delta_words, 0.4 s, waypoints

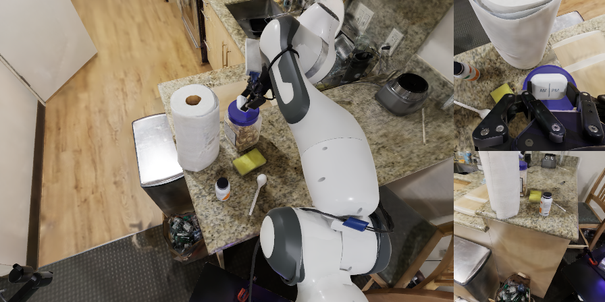R 57 579 557, -51 86 3, 4 -1 100, 58. Camera 804, 0 85 53, 100 0 0

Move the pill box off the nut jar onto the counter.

R left 5 tipaway 2 cw 8 tipleft 20 close 40
